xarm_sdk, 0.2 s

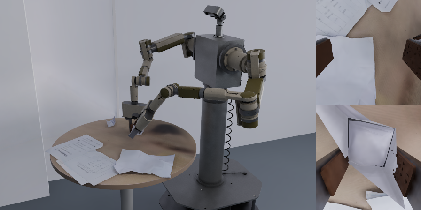R 516 7 83, -1 0 -100, -72 69 1, 49. L 578 204 181, 37 -50 -78, -52 -81 27, 84. Camera 989 1676 872, -32 -88 -34, -94 34 0
right.set_servo_cartesian([515.9, 7.0, 83.1, 179.6, -0.4, -133.8])
right.set_gripper_position(499)
left.set_servo_cartesian([578.5, 203.8, 180.6, 160.8, -34.4, -21.7])
left.set_gripper_position(850)

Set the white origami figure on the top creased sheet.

right.set_servo_cartesian([516.2, 6.9, 83.1, 179.7, -0.4, -133.8])
right.set_gripper_position(485)
left.set_servo_cartesian([578.7, 170.1, 146.1, 160.1, -42.9, -27.3])
